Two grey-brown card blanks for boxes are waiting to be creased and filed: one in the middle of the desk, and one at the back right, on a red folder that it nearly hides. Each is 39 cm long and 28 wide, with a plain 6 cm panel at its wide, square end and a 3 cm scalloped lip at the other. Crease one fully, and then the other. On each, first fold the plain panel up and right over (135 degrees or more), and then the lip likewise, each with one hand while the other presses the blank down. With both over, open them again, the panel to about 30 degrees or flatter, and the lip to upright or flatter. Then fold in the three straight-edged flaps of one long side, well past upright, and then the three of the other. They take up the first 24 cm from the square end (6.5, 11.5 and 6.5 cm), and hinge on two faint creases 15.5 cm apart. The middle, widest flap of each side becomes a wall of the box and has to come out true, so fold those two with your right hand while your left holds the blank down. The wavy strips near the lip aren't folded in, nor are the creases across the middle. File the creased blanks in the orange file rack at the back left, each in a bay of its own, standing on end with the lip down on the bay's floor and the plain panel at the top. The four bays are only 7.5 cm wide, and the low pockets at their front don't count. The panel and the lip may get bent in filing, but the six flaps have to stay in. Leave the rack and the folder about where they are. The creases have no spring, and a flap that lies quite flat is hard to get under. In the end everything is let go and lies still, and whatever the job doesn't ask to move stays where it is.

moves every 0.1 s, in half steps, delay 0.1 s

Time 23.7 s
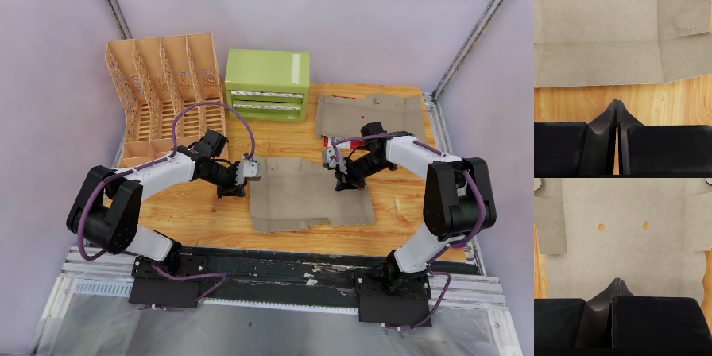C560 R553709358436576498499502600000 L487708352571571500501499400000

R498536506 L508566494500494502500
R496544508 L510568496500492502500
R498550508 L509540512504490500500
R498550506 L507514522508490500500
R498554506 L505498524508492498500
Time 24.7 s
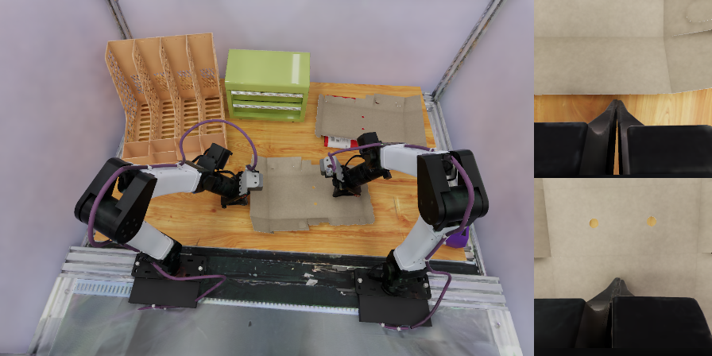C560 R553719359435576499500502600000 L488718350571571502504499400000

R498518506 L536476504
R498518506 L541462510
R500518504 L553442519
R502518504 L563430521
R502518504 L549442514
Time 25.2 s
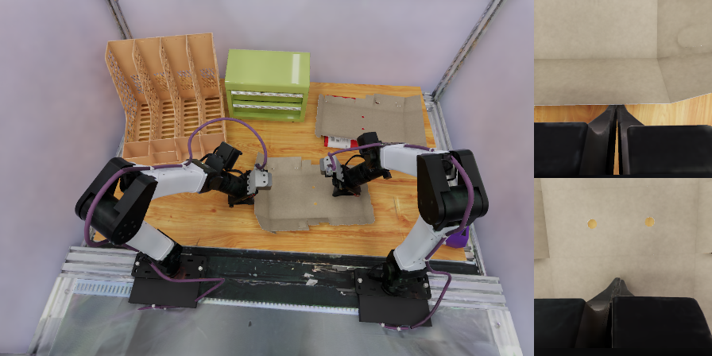C560 R553720359435576499500501600000 L495715350570571502503499400000

R502518502 L553456509
R502518502 L558472507496494504500
R502518502 L573492508496496504500
R502518502 L581510512
R502518502 L563526515500494502500
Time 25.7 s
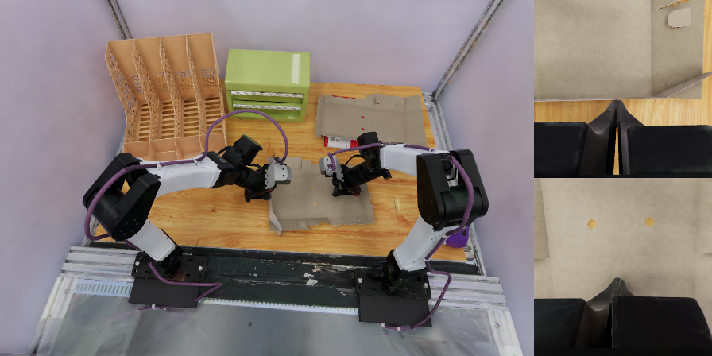C560 R553720359435576499500501600000 L507709350570571501502499400000

R502518502 L553526519504494498500
R502518502 L541508526508494494500
R502518502 L535496528508496492500
R502518502 L527488525508496494500
R502518502 L523486521508498494500
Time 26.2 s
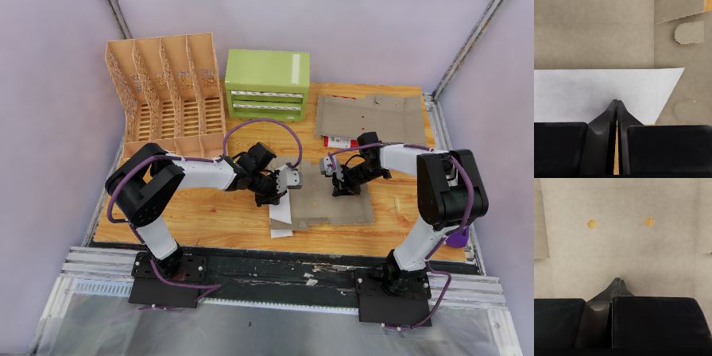C560 R553720359435576499500501600000 L513716350568573500504496400000

R502518502 L519456519506498496500
R502518502 L519426519506498496500
R502518502 L515418517506500496500
R502488502 L519426511510498506500
R500458504 L518448503515496517500
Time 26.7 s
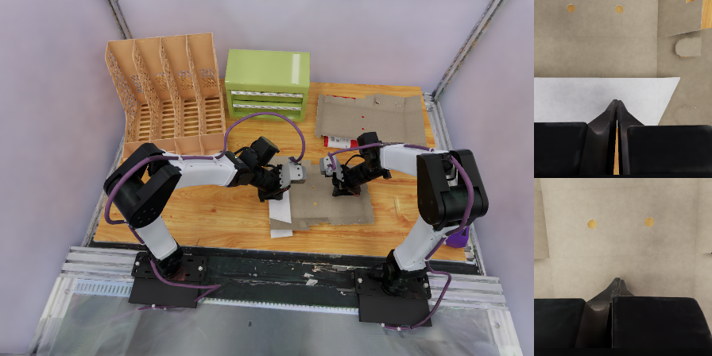C560 R553720359435576499500501600000 L516710352569572502505498400000

R500434504 L520470499515494527500
R498436506 L522482503520488537500
R496444506 L520492509522484545500
R498462500 L521506511525482551500
R498474498 L515514511527480555500
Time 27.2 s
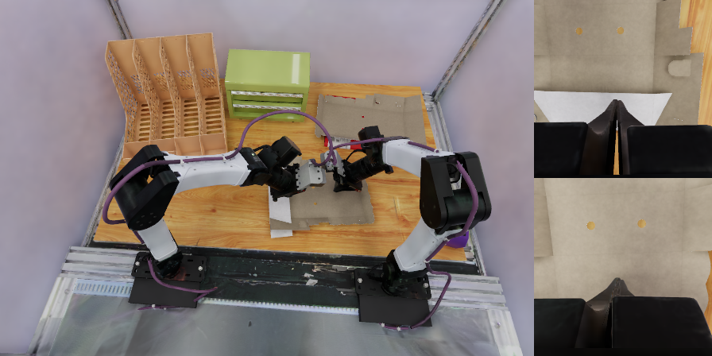C560 R553715360436577500501501600000 L523704350558581511505510401000

R526470507 L505520514527478553500
R555464515 L497520516529478551500
R561464517 L489514519524482541500
R577474514502496500500 L487514519524484541500
R576486504498492500500 L487514519524484541500
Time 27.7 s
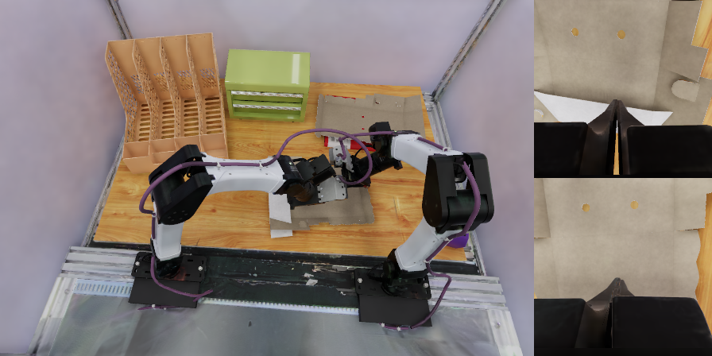C560 R560711362436577501502500600000 L528710349533591526507525403000

R570494501496490500500 L491510516522486537500
R576498502496490502500 L489514513524486537500
R578498500496490502500 L483514513524486539500
R572496500496490502500 L485510515524486537500
R566510499496490500500 L485512515522488533500
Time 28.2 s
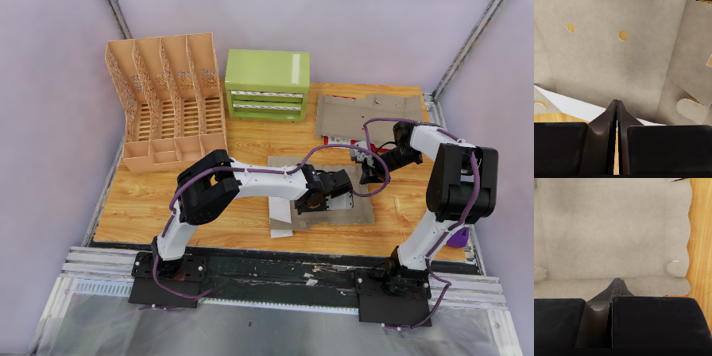C560 R575710366436577501501500600000 L529715350513592537506537407000

R552518495496490500500 L481512513517490529500
R542522492496490502500 L481506513515492523500
R530526493496492502500 L485504513513494517500
R520524495496494502500 L487504513511496511500
R510522496498494500500 L491502510508498508500
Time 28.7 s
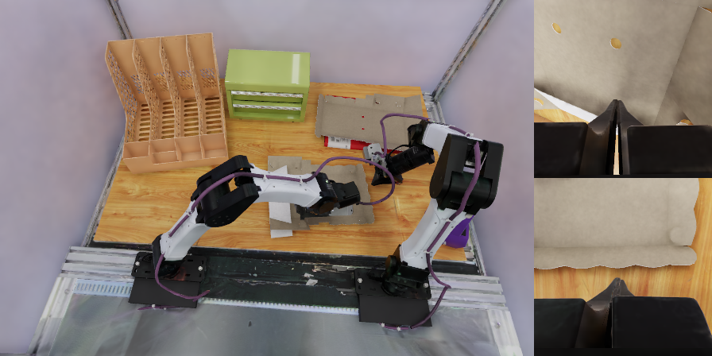C560 R584715366436577499498500600000 L527720351500590543504543410000

R506512498 L492506510508498506500
R506506498 L492512510508498506500
R504504496 L492518510506498506500
R504504494 L490522508506498508500
R504502492 L488524507506498508500
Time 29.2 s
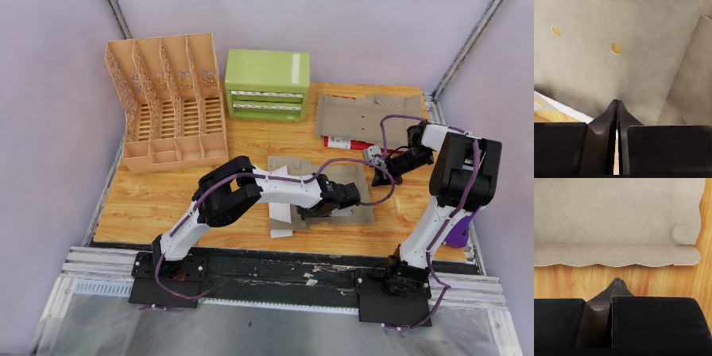C560 R585717367436577498496500600000 L528722351500590544505544410000

R504502492 L488520507506500508500
R502502492 L488518507504500508500
R502502492 L488518507504498508500
R500502492 L488518505502498508500
R500500494 L488518505502498508500
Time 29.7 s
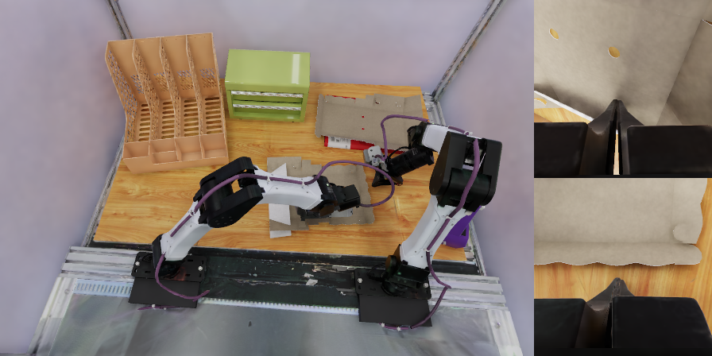C560 R585717366436577498496500600000 L528722351500589545505545411000

R500498496 L488518505502498506500
L488518505502498506500
L488516505500498506500
L488516503500498506500
L490516500
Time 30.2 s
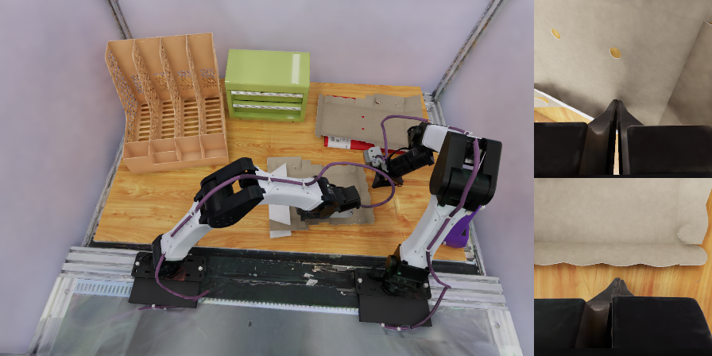C560 R585717365436577496496501600000 L528722352499588547504547412000

L490516498
L490516498
L492516498
L490516498496500504500
L492516498494500504500
L492516498494500504500
L492516498
L492516498
L492516496
L492516498
L492516498
R498506500 L490516498494500504500
R496512498 L492516498
R478510499 L492516496494500504500
R462508498 L492516498
R452498494 L492516498
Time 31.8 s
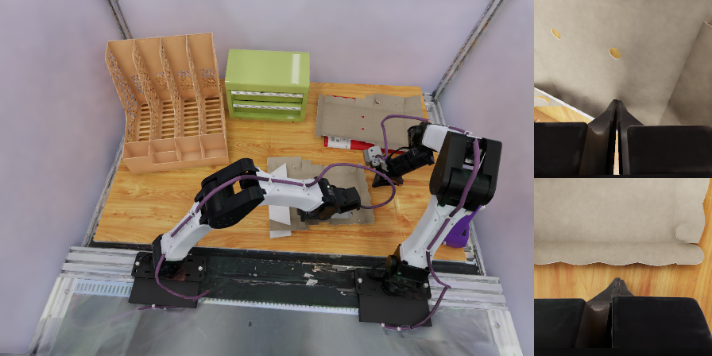C560 R585717366436577497496500600000 L528722352499588548503548412000

R443486489 L492516498494500504500
R460480492 L492516498
R474480495 L492516498
R484486495 L492516498
R484492493 L492516498
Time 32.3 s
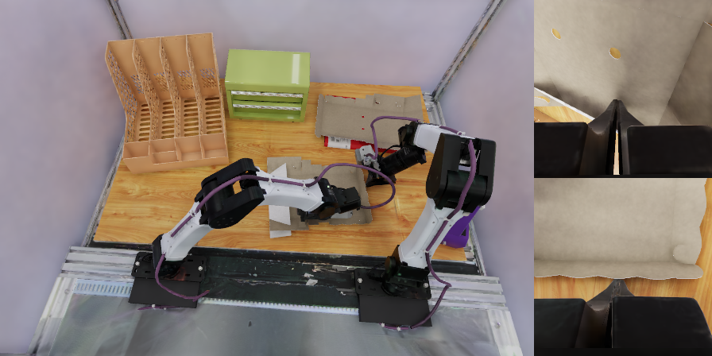C560 R580716366437578496496502600000 L528722352499588548503548412000

R472492493 L492516498
R462490492 L492516498
R456488494 L492516498
R460486498 L492516496494500504500
R470490499502502506500 L492516498
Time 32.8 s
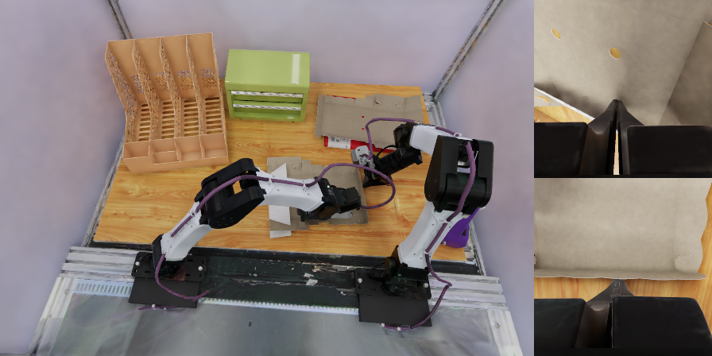C560 R577716365438578495495502600000 L528722352499588548503548412000

R474496497502502506500 L492516498
R474502497502502506500 L492516498494500504500
R470504495502502506500 L492516498
R468504498502500506500 L492516498494500504500
R472500499502500506500 L492516496494500504500
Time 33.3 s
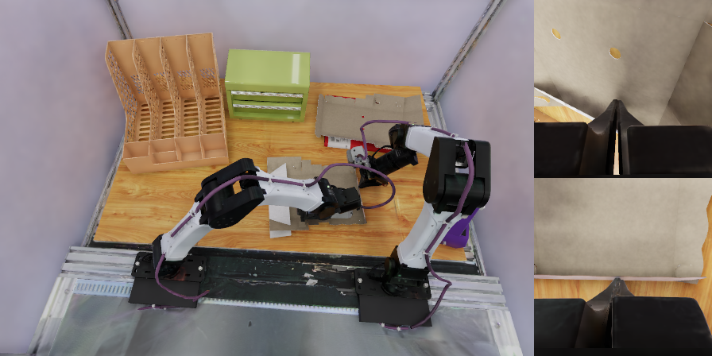C560 R574717365438579495496503600000 L528722352499588548503548412000

R478496501504500508500 L492516498494500504500
R482496501502502508500 L492516498494498504500
R484496499502502508500 L492516498
R484496497502500506500 L492516498
R484496497502500506500 L492516496
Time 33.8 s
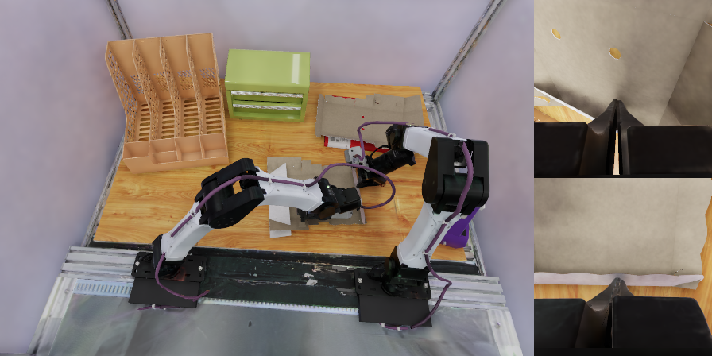C560 R573717365438578496496503600000 L528722352499588548503548412000

R486494497502500506500 L492516496
R488492501 L492516496494500504500
R494494502 L492516498494500502500
R496498502 L492516496494500502500
L492516496494500504500
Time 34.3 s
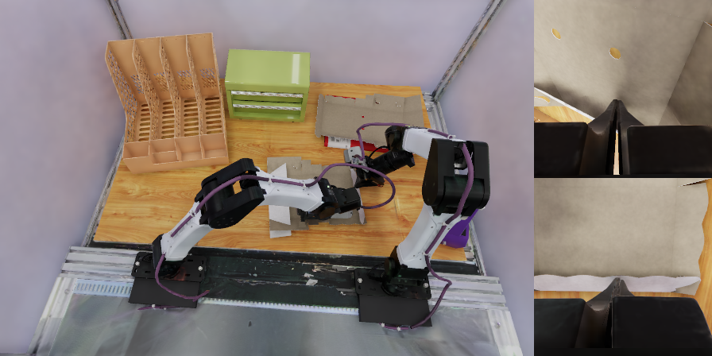C560 R571717365436577497497501600000 L528722352499588548503548413000

L492516496494500504500
L492516496494500502500
L492516498494500502500
L492516496494500504500
L492516496494500504500
L492516496494500504500
L492516498494498502500
L492516496494498502500
R502470498 L492516496494500504500
R502438498 L492516496494500504500
R492440506499500484500 L492516496494500504500
R483448521504500468500 L492516496494500504500
R475474527504500454500 L492516498494498504500
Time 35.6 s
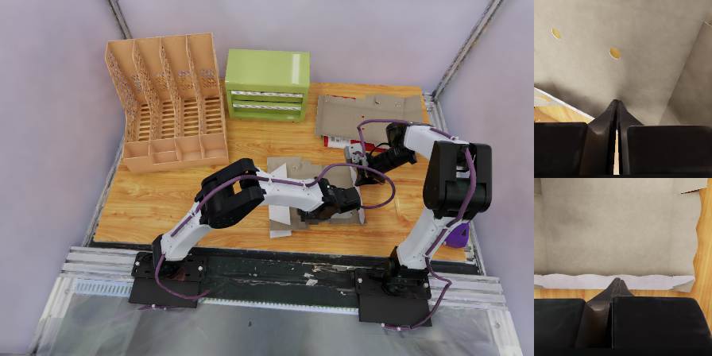C560 R569711365437578497496501600000 L528722352499588548503548413000

R479496527501502446500 L492516498494498504500
R494510536503506442500 L492516496494500504500
R502518546507510440500 L492516496494500504500
R508530544507510438500 L492516496494500502500
R512540539507510436500 L492516496494500502500
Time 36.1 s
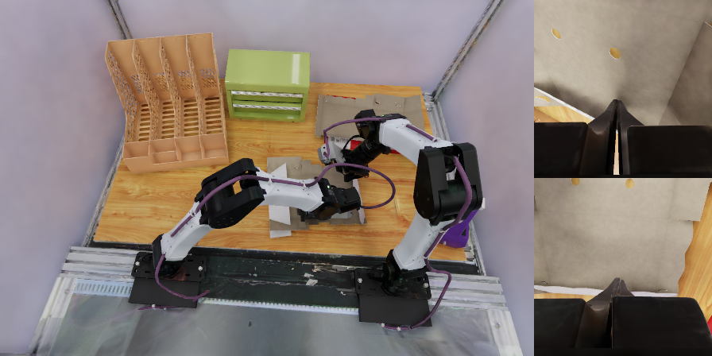C560 R561710367460592494492503600000 L528722352499588548503548413000

R518530535508510450500 L492516496494500504500
R522526535510508453500 L492516496494500504500
R524520537512508459500 L492516498494500502500
R520522537512506459500 L492516496494500502500
R516518531510504467500 L492516496494500504500
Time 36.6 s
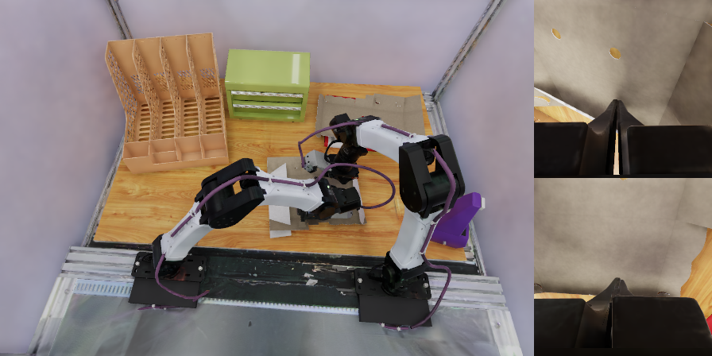C560 R561717368485599494494505600000 L528722352499588548503548413000

R513514529511504473500 L492516496494500504500
R516512531511504477500 L492516496494500504500
R514514531511502477500 L492516496494500502500
R511518527509502478500 L492516496494500502500
R509516526507500482500 L492516496494498504500
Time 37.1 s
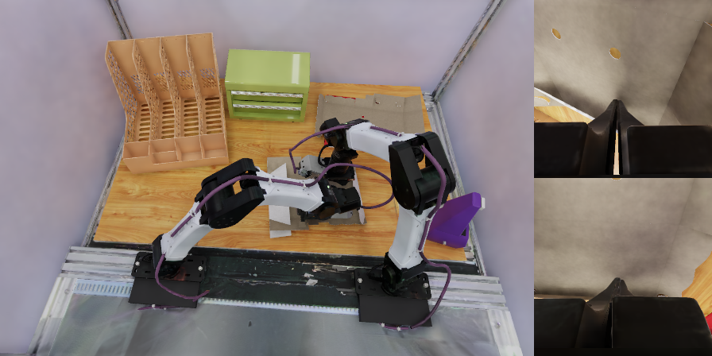C560 R562720368497600496496504600000 L528722352499588548503548413000

R509508528507502486500 L492516496494500504500
R509502528507502488500 L492516496494500502500
R509500528508500490500 L492516496494500502500
R509500526508500492500 L492516496494500504500
R507500526508500492500 L492516496494500504500
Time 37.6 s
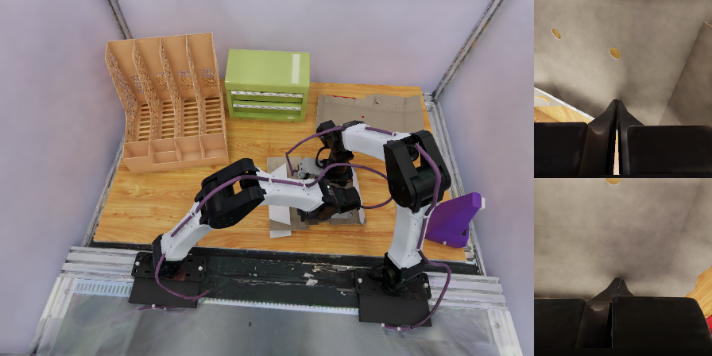C560 R562722368501600496496504600000 L528722352499587548503548413000

R505500522506500494500 L492516496494498502500
R505500516504500496500 L492516496494498502500
R504500508 L492516496494500504500
L492516496494500502500
L492516496494500502500
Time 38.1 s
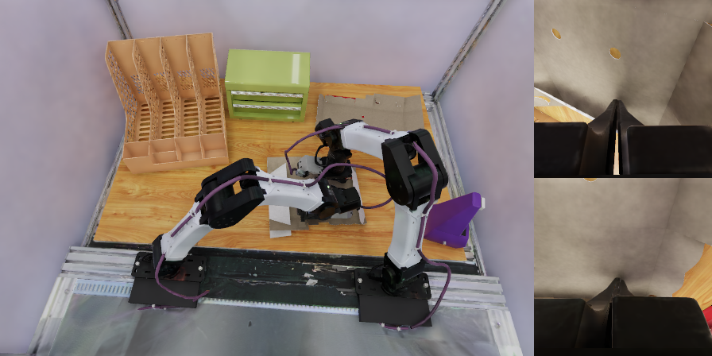C560 R563722371503600499496501600000 L528722352499587548503548413000

L492516496494500502500
L492516496494500502500
L492516496494500504500
R514498499 L492516496494498502500
R528496503 L492516496494500502500
R534492502 L492516496494500502500
R538490500 L492516496494500504500
R534480496 L492516496494500504500
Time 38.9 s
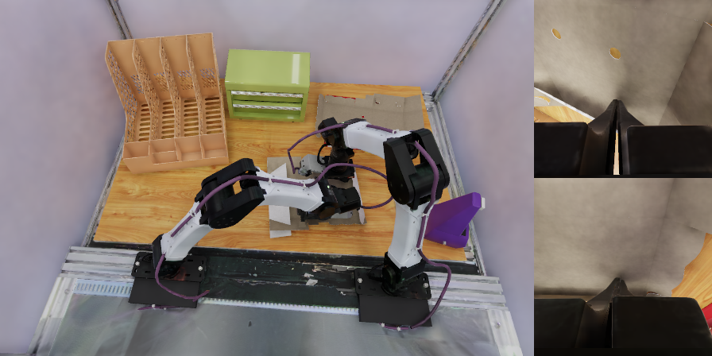C560 R565722372504600499497501600000 L528722352499587548503548413000

R532470494 L492516496494500502500
R544466492 L492516496494498502500
R560462491 L492516496494500502500
R558470491 L492516496494500504500
R547484488 L492516496494500502500
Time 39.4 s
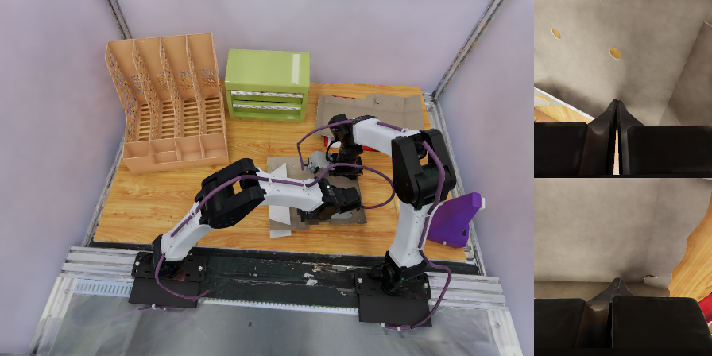C560 R572719374503600499497501600000 L528722352499587548503548413000

R527494481 L492516496494498502500
R515496479496494498500 L492516496494498502500
R509494484 L492516496494500502500
R509492484 L492516496494500504500
R509470486 L496494498494498502500
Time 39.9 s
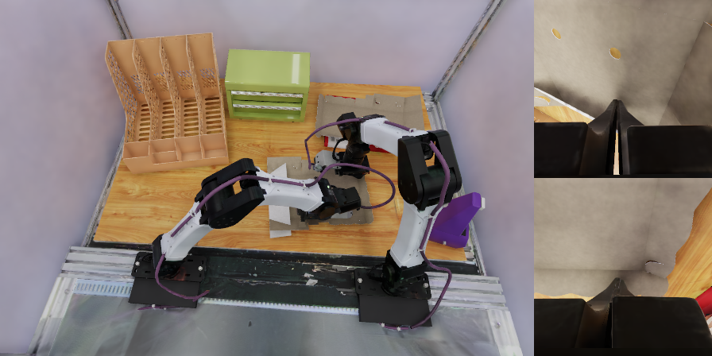C560 R575719374503600499496501600000 L528722352499587548503548413000

R511448485 L500472500494500504500
R509450486 L500472500494500502500
R508458492 L500474500
R506470498 L498474500
R506480500 L500474500
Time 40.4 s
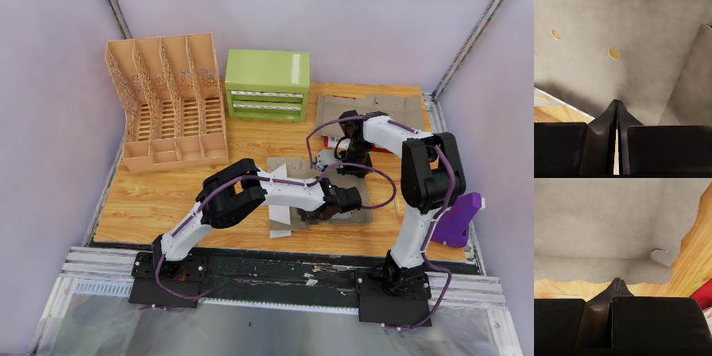C560 R576715372504600498495502600000 L528722352498588548503548412000

R474484497502500510500 L502474500
R444488497503502520500 L502474500
R432490497503502524500 L502474502
R410496494502502532500 L504476504
R400498497502502536500 L502480504
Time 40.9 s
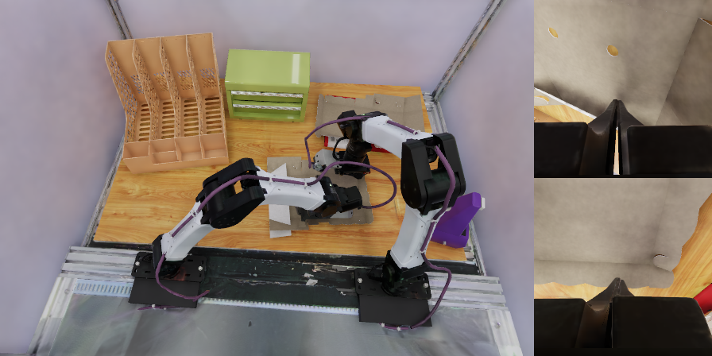C560 R572715371500600496495503600000 L528722351497589546503546411000

R406498499504502536500 L504482504
R416506500504504538500 L504494504
R426510502502504538500 L506504504
R444510499502504532500 L506506504
R460520492499502524500 L502508502
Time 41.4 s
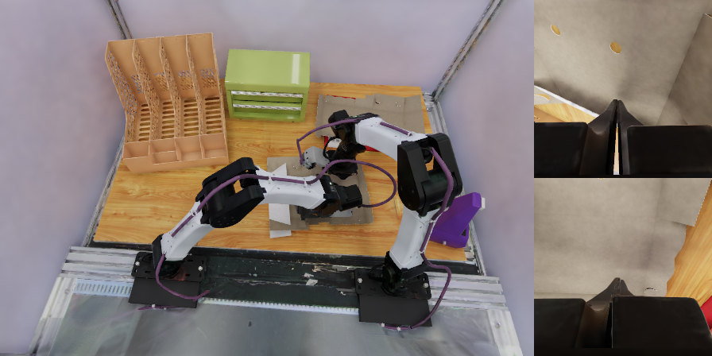C560 R560716372483599498495501600000 L527721351497589545503546411000

R471526489499502516500 L502508502
R477522489499502512500 L502508502
R482522491498502510500 L502508502
R482524491496502508500 L502508502
R483528489496502508500 L500508502
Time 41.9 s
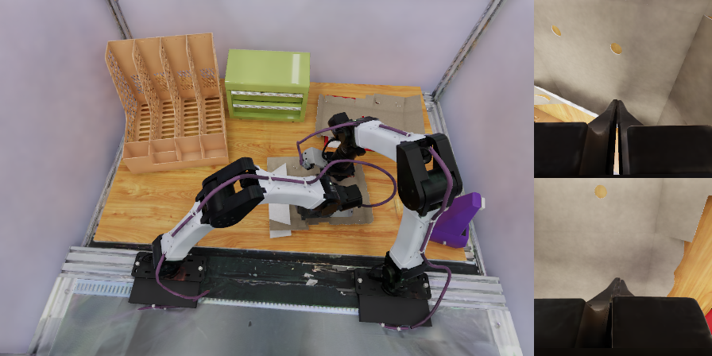C560 R558718371478598499496500600000 L528721351497589546503546411000

R483532489494502506500 L498506500
R485538485494502506500 L496504500
R485536485492500506500
R485534483492500506500
R485528485492500506500
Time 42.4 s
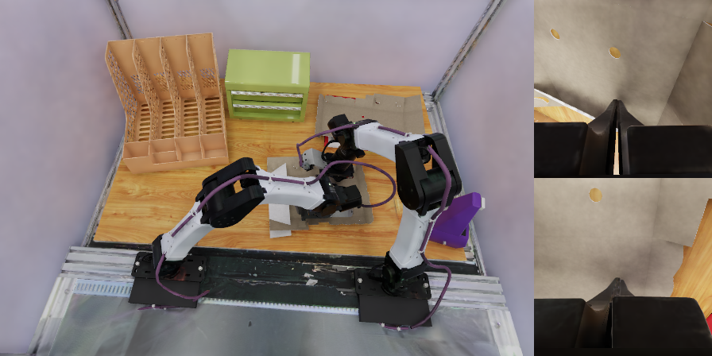C560 R558720372478597500496499600000 L528722352498589546503546411000

R485524485492500506500
R487522483492500506500
R487522481492500506500
R489520483492500504500
R489518483492500504500
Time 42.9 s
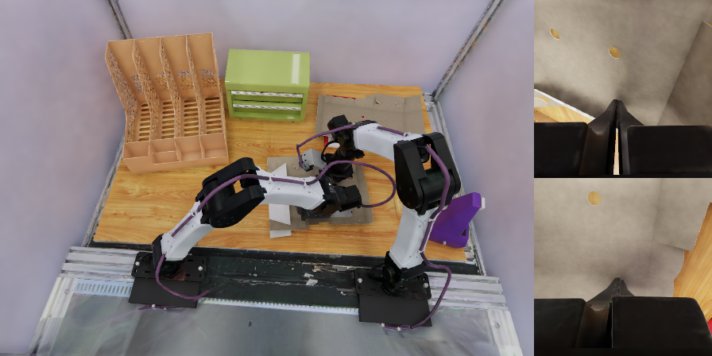C560 R557721372477597500496499600000 L528722352498589546503546411000

R489518485492500504500
R489518485492500504500
R489518485494500504500
R489518485494500504500
R489518485492500504500
R489518485492500504500
R489518485494500504500
R489518485494500504500
R489518483492500504500
R489518485492500504500 L486500499
R489518485494500504500 L472500499
R489518485494500504500 L454482498
R489518485494500504500 L448464501
R489518483494498504500 L442450503
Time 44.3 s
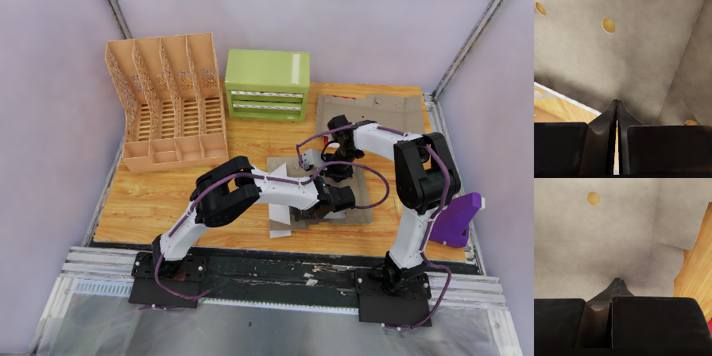C560 R557721372477597500497499600000 L522721351497589546503546411000

R491518482494498504500 L430448499
R491518484494498504500 L446470499
R491518484492498504500 L444484497
R491518484492498502500 L436494495
R491518484492498502500 L416506492498500506500
